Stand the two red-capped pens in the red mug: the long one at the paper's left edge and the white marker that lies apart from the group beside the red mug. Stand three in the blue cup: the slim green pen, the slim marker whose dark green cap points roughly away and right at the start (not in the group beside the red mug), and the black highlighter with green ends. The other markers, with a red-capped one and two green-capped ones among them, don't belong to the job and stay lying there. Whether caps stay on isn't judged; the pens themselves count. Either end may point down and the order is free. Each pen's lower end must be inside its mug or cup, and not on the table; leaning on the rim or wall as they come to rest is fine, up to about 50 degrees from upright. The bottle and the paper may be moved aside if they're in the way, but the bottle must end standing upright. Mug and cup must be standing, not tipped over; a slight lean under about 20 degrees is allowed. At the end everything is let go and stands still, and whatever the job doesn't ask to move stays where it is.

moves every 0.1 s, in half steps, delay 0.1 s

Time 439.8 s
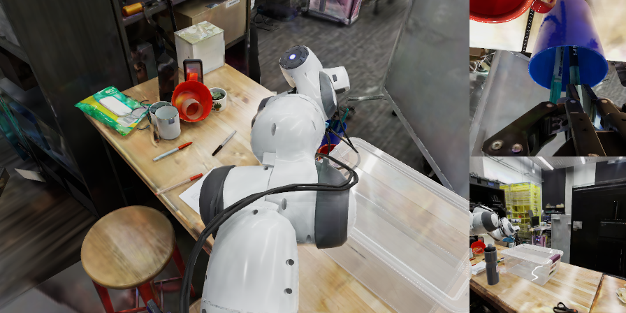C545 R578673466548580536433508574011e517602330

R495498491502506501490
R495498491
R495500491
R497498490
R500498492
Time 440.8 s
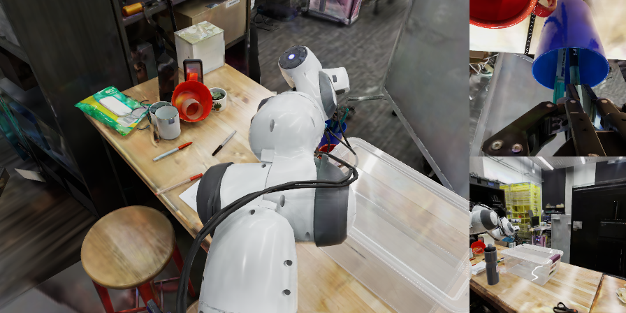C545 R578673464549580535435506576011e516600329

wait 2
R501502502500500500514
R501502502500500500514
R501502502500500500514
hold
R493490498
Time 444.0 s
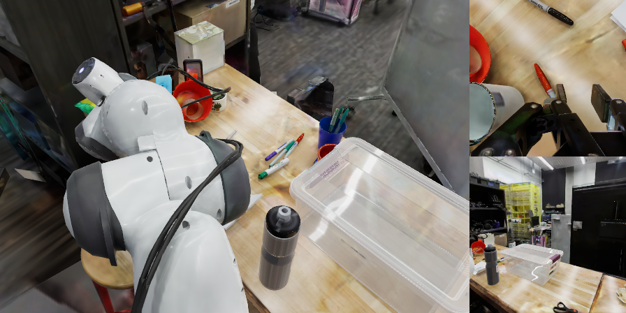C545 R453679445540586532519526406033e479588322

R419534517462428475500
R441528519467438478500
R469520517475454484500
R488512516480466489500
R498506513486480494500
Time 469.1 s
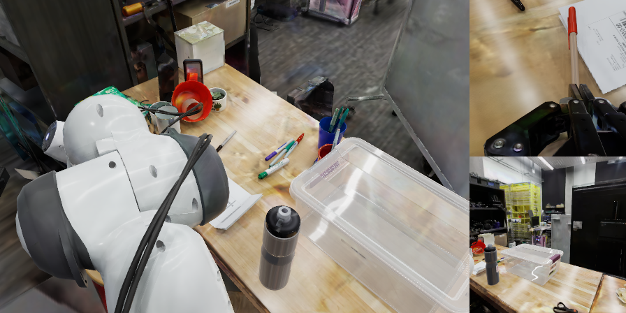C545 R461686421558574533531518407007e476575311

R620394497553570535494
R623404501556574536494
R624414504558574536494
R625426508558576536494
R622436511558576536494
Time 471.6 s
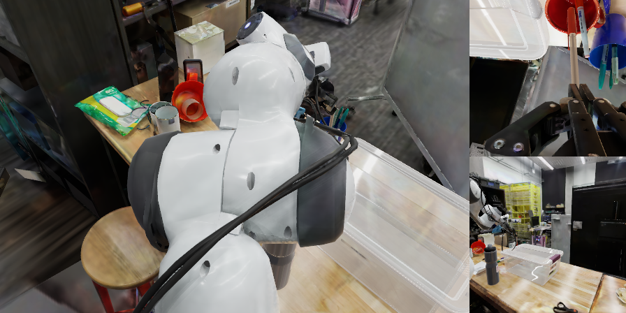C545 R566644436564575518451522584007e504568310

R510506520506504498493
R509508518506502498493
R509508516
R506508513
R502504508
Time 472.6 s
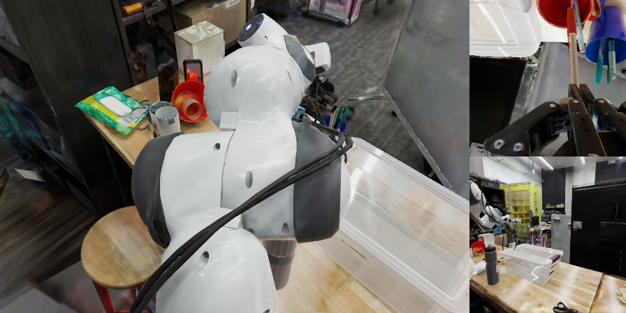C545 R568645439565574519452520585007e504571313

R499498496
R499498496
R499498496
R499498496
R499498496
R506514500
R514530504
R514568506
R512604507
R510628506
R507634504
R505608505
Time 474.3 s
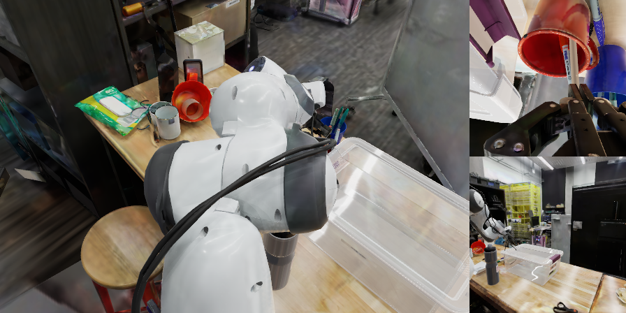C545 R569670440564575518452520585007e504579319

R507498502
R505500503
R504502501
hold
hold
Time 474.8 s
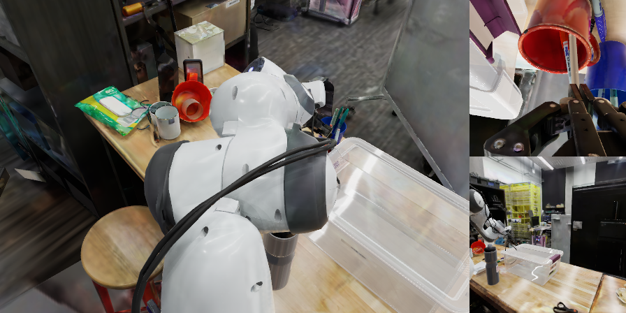C545 R569669440565574519452520585007e504579319

R500504500
R498504499
R498504499
R498504499
R498504499
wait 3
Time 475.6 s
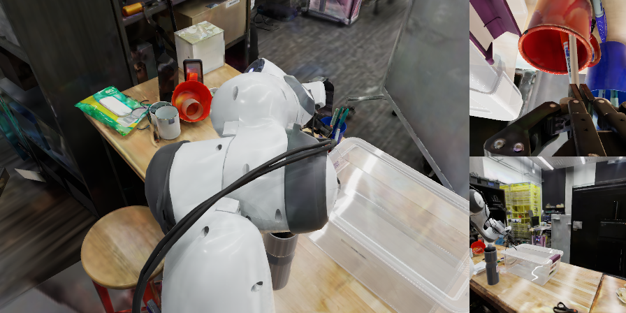C545 R569670440565574519452520585006e504579320

hold
hold
R500498500500500500519
R500498500500500500519
R500498500500500500518
R500498500500500500506
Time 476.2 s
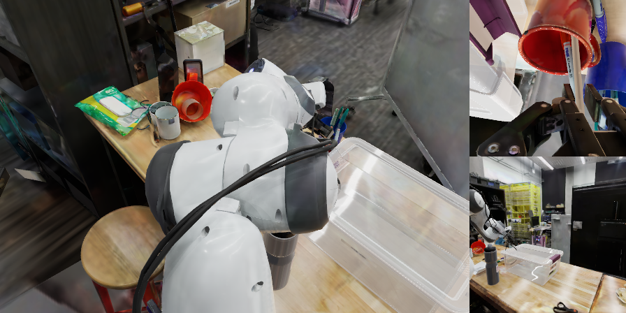C545 R570670440565574519452520585025e504579320

hold
hold
hold
hold
hold
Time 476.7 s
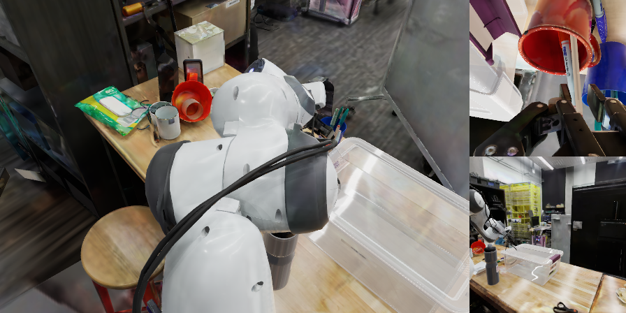C545 R570670440565574519452520585025e504578319

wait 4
R496484499
R493470498
R486438496
R479412491
R473386485496502499540
R465370481494500500540
R465374481494498500540
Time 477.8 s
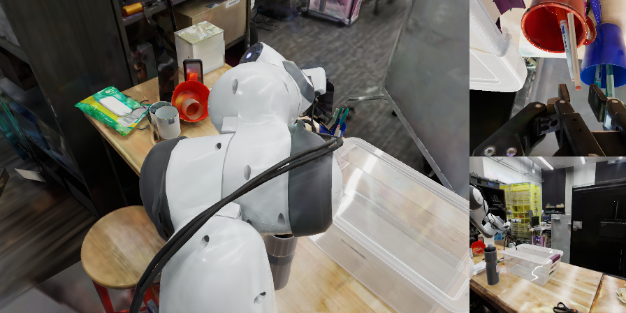C545 R567655440565573521453518586041e503574315

R467386480494498500540
R474420482492498502533
R480448487492498502520
R487478491492498502506
R490498494492498502500
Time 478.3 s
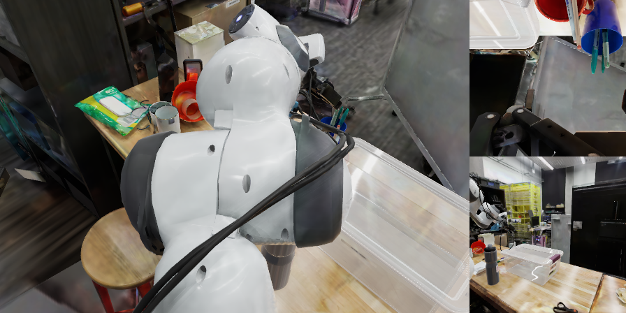C545 R563637438566572521453517586088e502567309

R492506494490498503500
R492508494490498503500
R491508496492498502500
R491506496492498502500
R491506498495500504500
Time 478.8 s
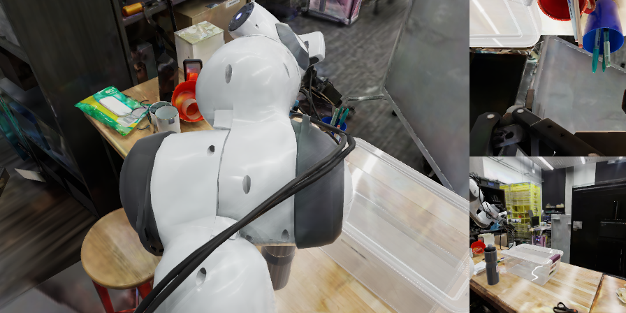C545 R563637438566573521452519586088e502567308

R494504500
hold
R503498503
R503498503
R503500503
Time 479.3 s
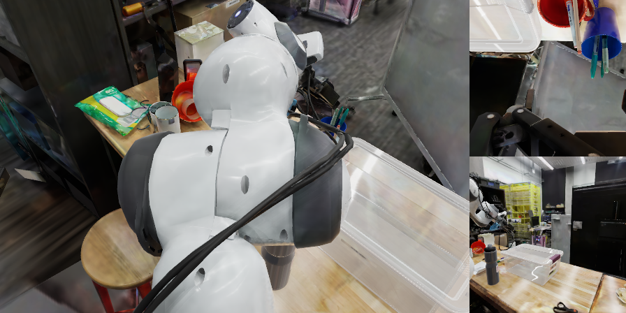C545 R562637437564574519452520585088e502567308

R503502503
R501502504
hold
hold
hold
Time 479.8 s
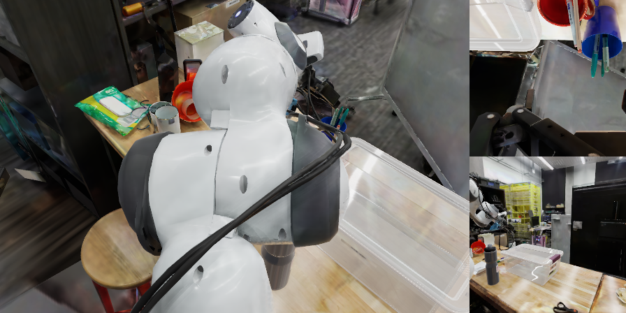C545 R562638438565574519452520586088e502567309

hold
hold
hold
hold
hold
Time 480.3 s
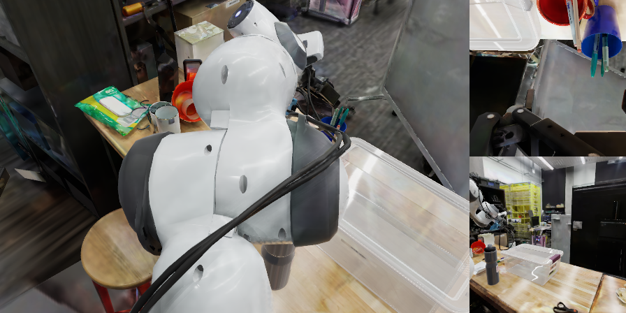C545 R562638438565574519452520586088e502567309

hold
hold
hold
hold
hold
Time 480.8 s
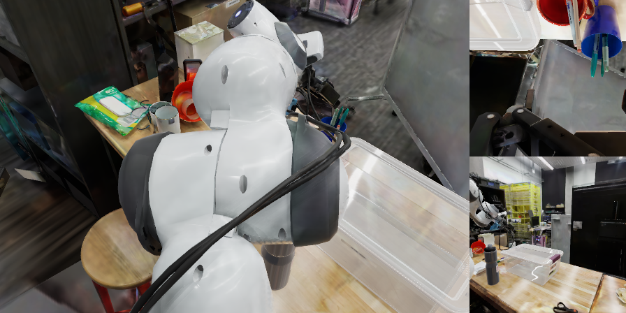C545 R562638438565574519452520586088e502567309

hold
hold
hold
hold
hold
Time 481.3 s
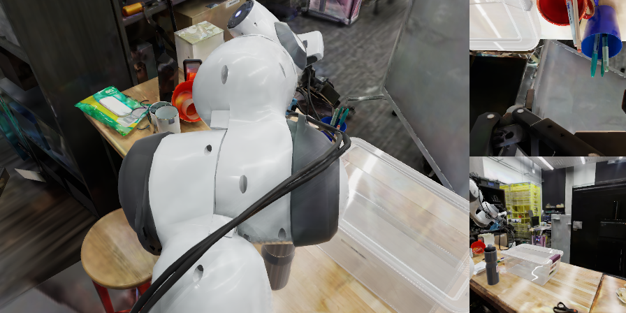C545 R562638438565574519452520586088e502567309

done
